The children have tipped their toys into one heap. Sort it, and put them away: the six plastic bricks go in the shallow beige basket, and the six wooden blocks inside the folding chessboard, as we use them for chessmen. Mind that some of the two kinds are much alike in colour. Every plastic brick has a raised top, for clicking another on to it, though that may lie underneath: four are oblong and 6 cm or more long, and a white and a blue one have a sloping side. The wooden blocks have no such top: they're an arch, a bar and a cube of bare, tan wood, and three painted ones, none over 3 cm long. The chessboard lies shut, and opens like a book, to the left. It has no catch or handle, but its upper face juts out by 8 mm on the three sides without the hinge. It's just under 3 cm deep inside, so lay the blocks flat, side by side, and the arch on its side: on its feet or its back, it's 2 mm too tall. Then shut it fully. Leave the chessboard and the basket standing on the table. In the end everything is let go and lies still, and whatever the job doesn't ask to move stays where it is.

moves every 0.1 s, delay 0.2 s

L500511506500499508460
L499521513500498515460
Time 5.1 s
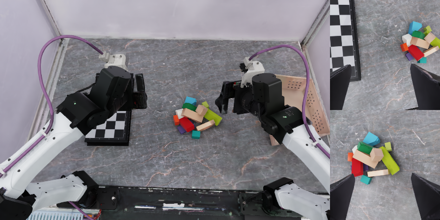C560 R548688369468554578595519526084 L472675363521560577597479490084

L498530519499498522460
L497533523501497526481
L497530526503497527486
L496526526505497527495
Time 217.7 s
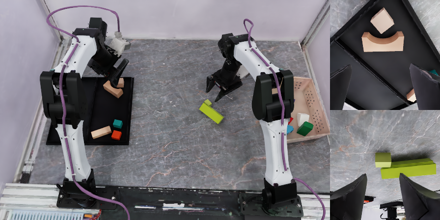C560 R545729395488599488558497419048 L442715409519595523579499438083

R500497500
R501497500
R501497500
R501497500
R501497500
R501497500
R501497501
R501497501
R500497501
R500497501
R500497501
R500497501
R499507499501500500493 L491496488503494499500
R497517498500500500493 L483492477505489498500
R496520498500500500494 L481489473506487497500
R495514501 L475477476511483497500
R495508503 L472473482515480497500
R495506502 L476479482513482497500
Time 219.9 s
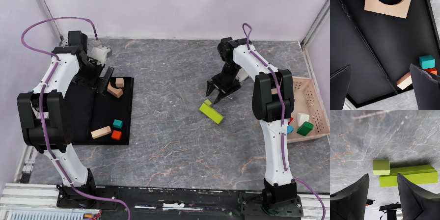C560 R544733395488598488558497419042 L432710393516592535591500458083

R498504500 L475483481511482498500
R499503500 L476486480510483498500
L482489488508487498500
L485492491507489498500
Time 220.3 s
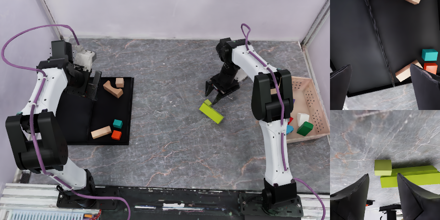C560 R543733395488599488559498419042 L424706384512589544597500474083

L488494493506490498500
R501502499 L488496491506491498500
L488494491506491499500
R501501499 L490493494506493499500
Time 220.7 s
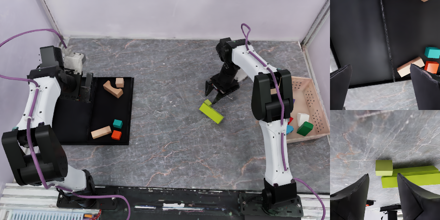C560 R543733395488599489558498419042 L420704380508587549599500484083

L492494496506494499500
L492496497505494499500
L492497496505494498500
L492496496505494498500
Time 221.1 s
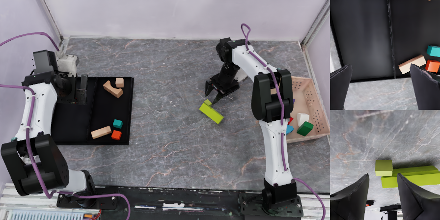C560 R543734395488599488558498419042 L417702376505585553600500491083

L494497498504496499500
L497497501504497499500
L499499503503499499500
L499499503503499499500
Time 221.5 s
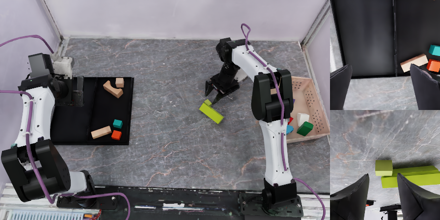C560 R543734395488599488558498419042 L415701375503584554600500494083

L499499503503499499500
L499499503503499499500
L499499503503499499500
L499499502
L500499502
hold
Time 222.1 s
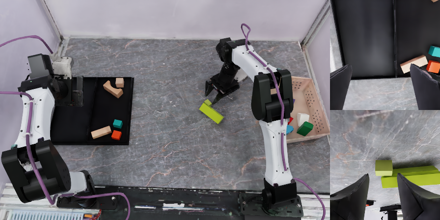C560 R543734395488599488558498419042 L415701375503583555600500495083

hold
hold
hold
hold
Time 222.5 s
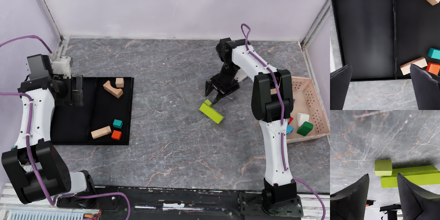C560 R543734395488599488558497419042 L415701376503582557600499496083

R499505500
R499509499
R498512499
R498512499
R497512501
R497512502
R496513502
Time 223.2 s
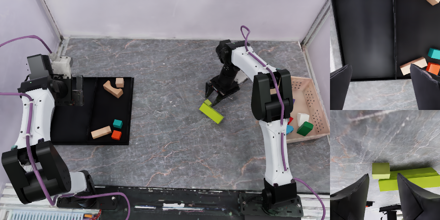C560 R544735394488598487558496419042 L415701376503582557600499496083

R496513501
R496510501
R496507502
R496505502
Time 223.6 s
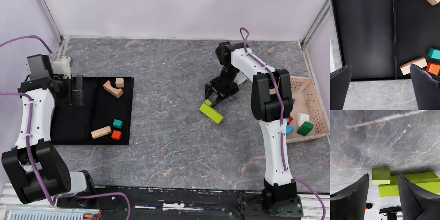C560 R544738394488598487558496419042 L415701376503582557600499496083

R496504502
R496504502
R497504501
R498503500
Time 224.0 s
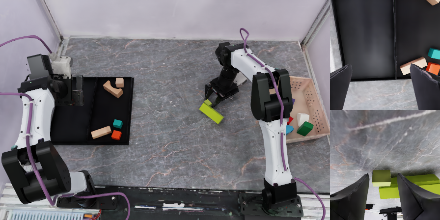C560 R543738394488598488558497419042 L415701376503582557600499496083

R499502499
hold
hold
hold
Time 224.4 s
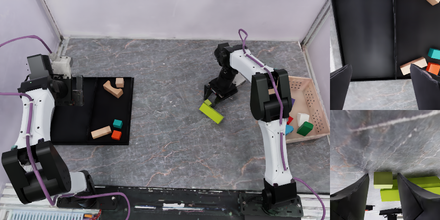C560 R543739394488599488558497419042 L415701376503582557600499496083

hold
R500499500500500500460
R500499500500500500460
R500499500500500500471
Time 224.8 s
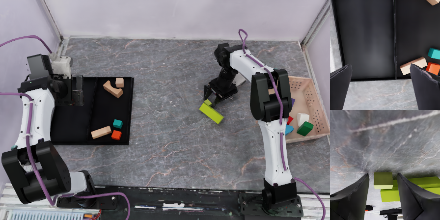C560 R543739394488599488558497419035 L415701376503582557600499496083

R500499500500500500475
R500499500500500500475
R500499500500500500475
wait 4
R501486500
R501473500
R497463501504497501490
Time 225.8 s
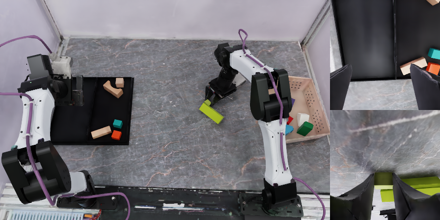C560 R543739394488599488558497419026 L415701376503582557600499496083

R492454504510493502490
R483457504516488503490
R475457504521483503490
R469461505525480504490
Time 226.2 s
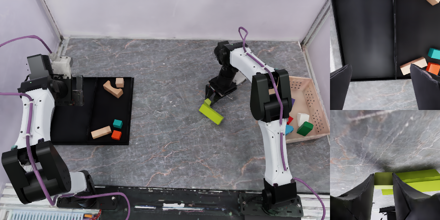C560 R542735393488598487559497419026 L415701376503582557600499496083

R468470507527479503490
R469477510528480503490
R470480513528480503490
R469478517530480504490
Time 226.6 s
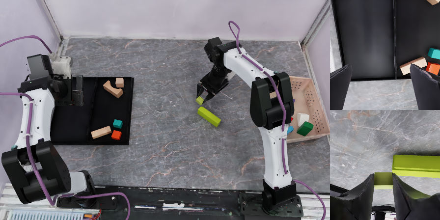C560 R531728391486599502573512433026 L415701376503582557600499496083

R468476519531480504490
R467474519532480505490
R465473519532480505490
R464473520532480505490
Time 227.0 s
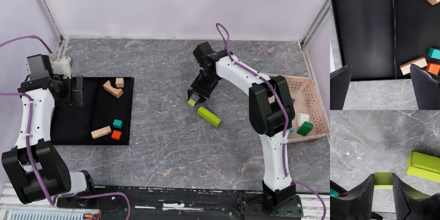C560 R523728390482597515583523449026 L415701376503582557600499496083

R463472521533480505490
R463472520533480506490
R463471520533480506490
R462468521534480507490
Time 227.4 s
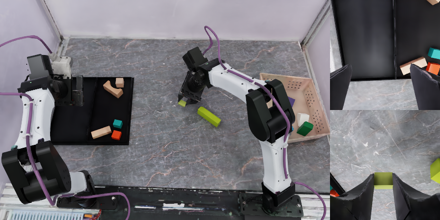C560 R513727390475592530590533471026 L415701376503582557600499496083

R461466522534480507490
R461465521535480508490
R460464521535481508490
R459463520535481508490
